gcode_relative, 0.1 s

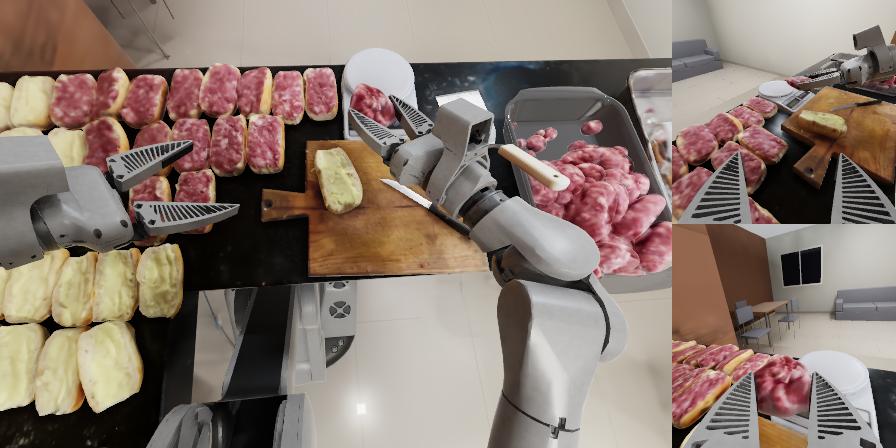R 541 -241 112, 86 41 -30, 39 -91 -11, 74. L 416 29 129, 47 -70 -53, -83 -56 0, 119. Camera 230 -134 494, 27 -6 -96, -8 -100 4

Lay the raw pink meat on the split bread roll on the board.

T1 G91 G1 X-12.0 Y7.0 Z1.9 A0.9 B0.0 C3.2 S69.4
